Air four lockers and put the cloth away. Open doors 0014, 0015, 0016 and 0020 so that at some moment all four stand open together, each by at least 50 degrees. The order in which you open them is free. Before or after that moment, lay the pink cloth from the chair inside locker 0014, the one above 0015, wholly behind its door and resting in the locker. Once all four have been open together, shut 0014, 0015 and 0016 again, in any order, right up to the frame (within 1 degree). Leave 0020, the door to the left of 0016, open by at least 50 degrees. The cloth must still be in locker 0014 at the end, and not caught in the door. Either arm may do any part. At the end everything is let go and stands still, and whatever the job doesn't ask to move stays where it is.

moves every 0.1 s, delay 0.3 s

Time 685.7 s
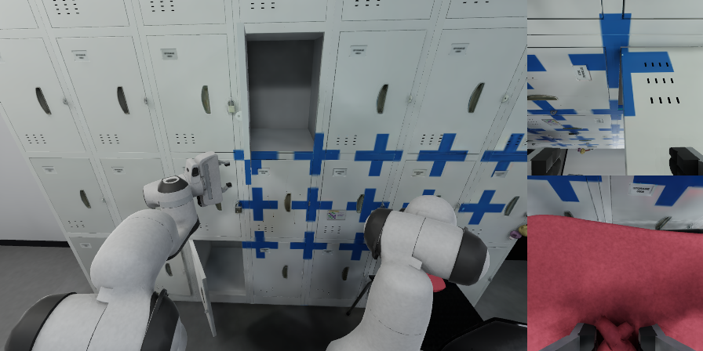C527 R657697422501599511600499500027e583589343 L469596446584500554500400500078e441593300

R447451504509497504490 L501470511
R453458501508497504490 L499491513
R465472497505498503490 L499502514
R466474497505498503490 L498503514
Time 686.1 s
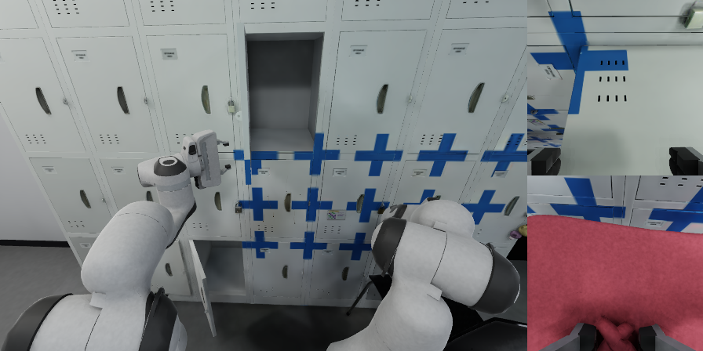C527 R644680427499598521600500502027e580586328 L470577445584500554500400500078e440593300

R465472498505498502490 L499503513
R461467500506497502490 L500501512
R466473498505498502490 L501499509
R465471497505498503490 L502499505
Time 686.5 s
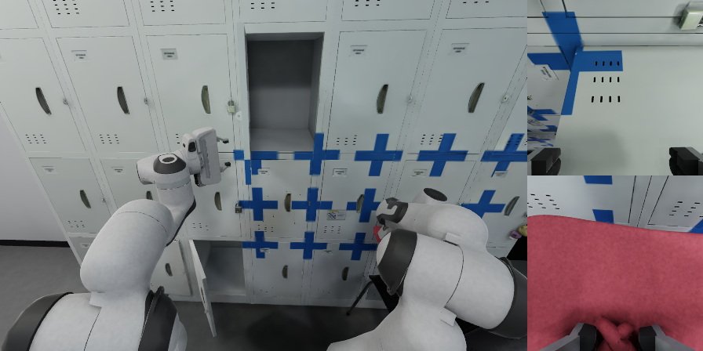C527 R635670430497596527600502504027e578585318 L470576446584500554500400500078e440592301

R465470497505498503490 L503499501
R462466499506497503490 L502500498
R468473498504497502490 L501501497
R467471498505498503490 L500501497
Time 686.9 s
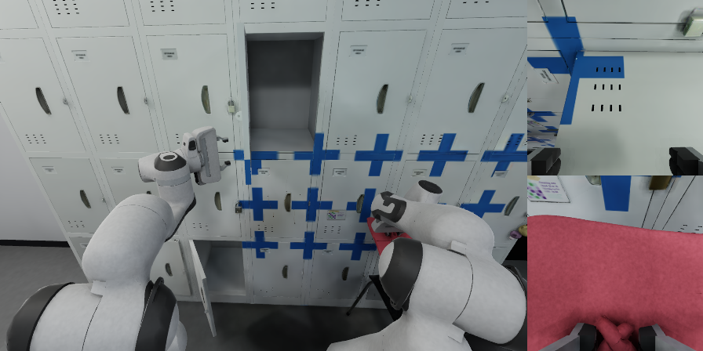C527 R628661433497594533600502506027e577585313 L469576449584500554499400501078e439591304

R467469499505498503490 L500501497
R464464501506498503490 L499501497
R469470499505498503490 L499501497
R468469500505497503490 L499501498
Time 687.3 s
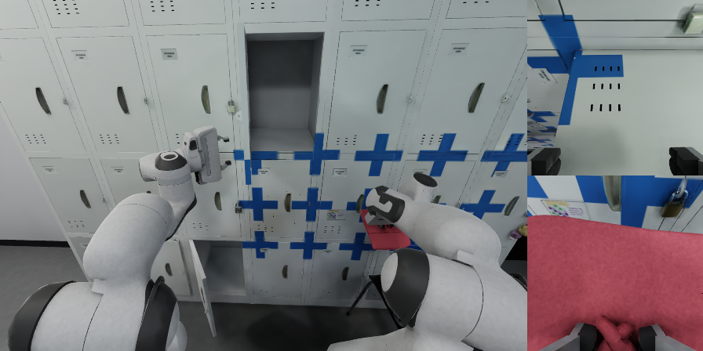C527 R620653435496593538600502508027e576586308 L470576449585500553500400500078e439591304

R468468500505497504490 L499501498
R465464501506497504490 L500501497
R470471500505498504490 L500501497
R468469499506498505490 L500501497
